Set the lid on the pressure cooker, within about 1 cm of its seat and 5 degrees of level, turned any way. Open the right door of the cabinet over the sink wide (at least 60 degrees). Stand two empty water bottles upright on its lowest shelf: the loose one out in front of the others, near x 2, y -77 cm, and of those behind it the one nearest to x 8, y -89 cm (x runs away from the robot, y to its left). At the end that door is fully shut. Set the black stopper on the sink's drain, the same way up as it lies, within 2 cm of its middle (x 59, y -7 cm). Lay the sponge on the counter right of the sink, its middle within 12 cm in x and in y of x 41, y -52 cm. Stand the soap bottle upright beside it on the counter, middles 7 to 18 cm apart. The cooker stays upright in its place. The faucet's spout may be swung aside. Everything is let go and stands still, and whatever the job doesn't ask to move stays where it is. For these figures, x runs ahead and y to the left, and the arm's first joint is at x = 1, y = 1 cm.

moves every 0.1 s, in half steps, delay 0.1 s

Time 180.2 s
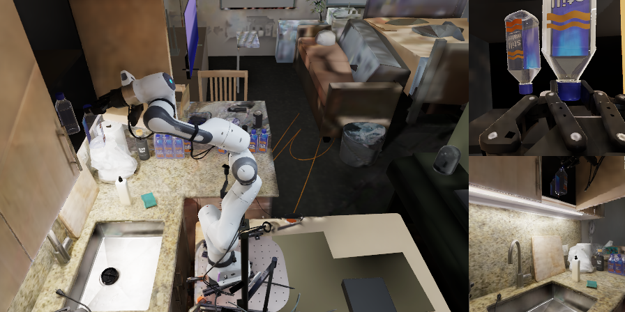C539 R352663528406533499499496400029e501724518

R498450476510490500490
R504464481508492499490
R508470483507494500490
R510472483507494500490
R511476486506494502490
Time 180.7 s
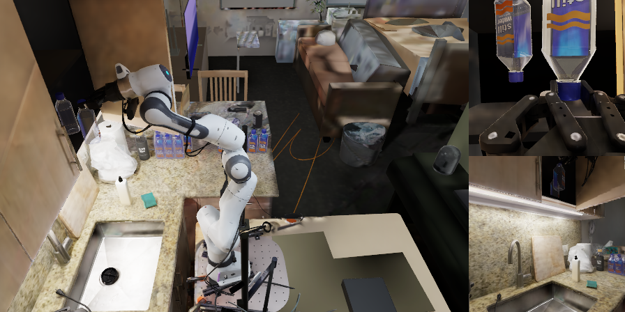C539 R350658526406533496504498400029e495722518

R508482489
R506490492
R502498494
R501502496
hold
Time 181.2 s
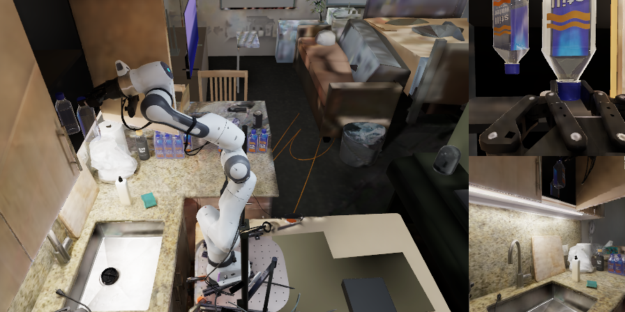C539 R351655525406533494506500400029e494722518

hold
hold
hold
hold
hold
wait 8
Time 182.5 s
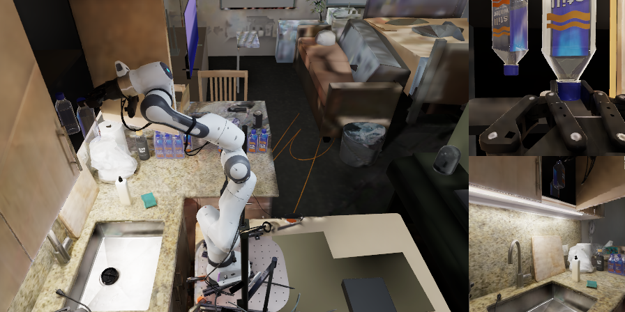C539 R351655524406533494506500400029e494722518

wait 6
R468500499
R438502499
R438500499
R418500499
R408494496
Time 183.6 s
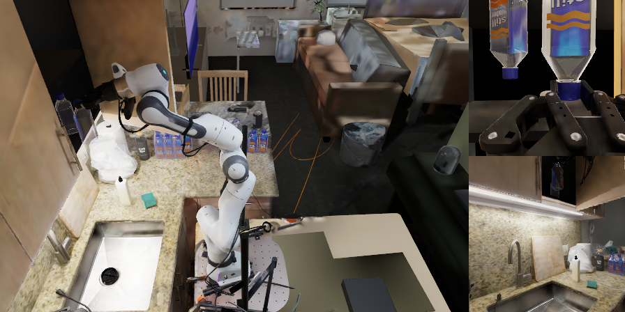C539 R347657524406533495506500400029e492721517

R410488497
R401484496
R399480495
R405478494506498502490
R415476494508500503490
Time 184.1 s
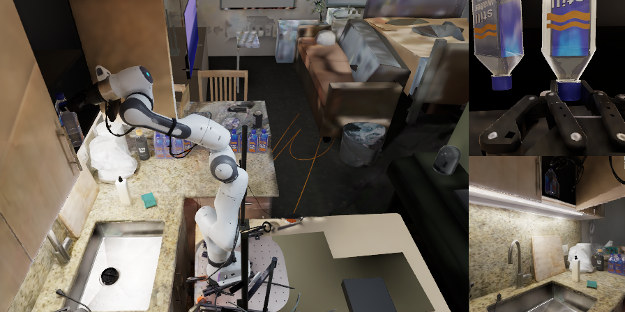C539 R331660524406534493506496400029e481719514

R429474492509500504490
R442472491509500504490
R456472492509500504490
R469476492509498504490
R476482492509498504490
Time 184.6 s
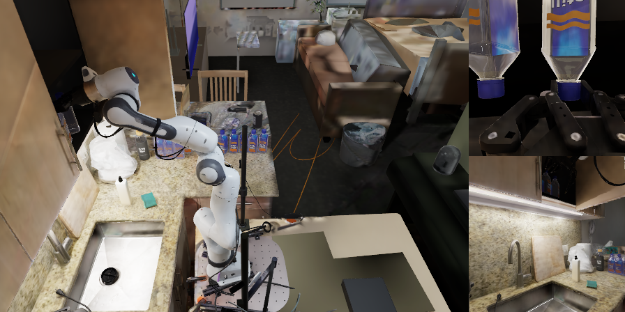C539 R320661524406534494505496400029e470718510

R484488491509498504490
R489492492508498503490
R493494490508496503490
R494500491508496503490
R494504491508496503490
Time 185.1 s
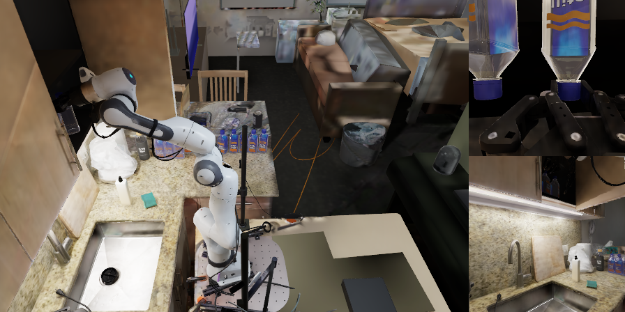C539 R318661524406534495504497400029e468717508

R496506492508496503490
R499502492508496503490
R503498492508496503490
R505494494509496502490
R505494494507496500490
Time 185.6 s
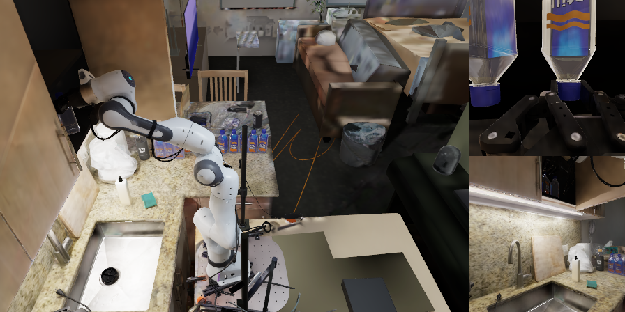C539 R317663524406533495504496400029e468717509

R505494494507496500490
R505496494507498500490
R503496492
R502498494
hold
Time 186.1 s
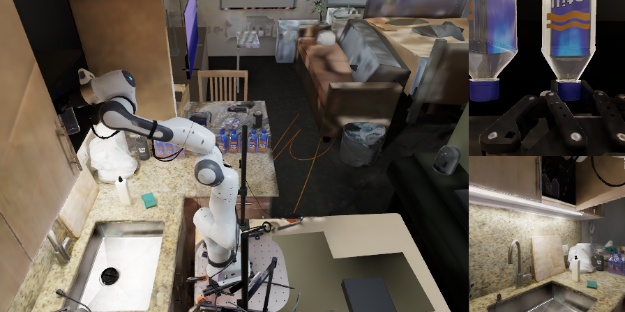C539 R317662523406533495505500400029e469717509

hold
hold
R500502500498498499524
R500502500498498499524
R500502500498498499524
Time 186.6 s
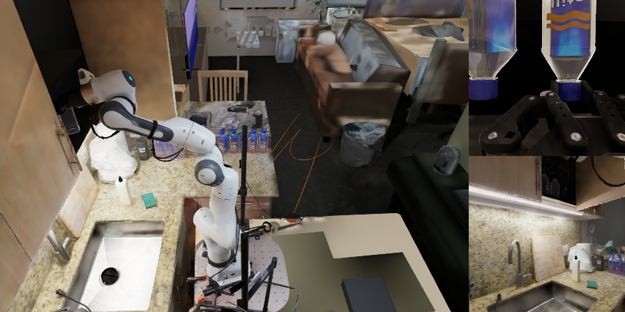C539 R317662523406533495505500400033e469717509

R499502502498500499517
R499502502500500500510
hold
hold
hold
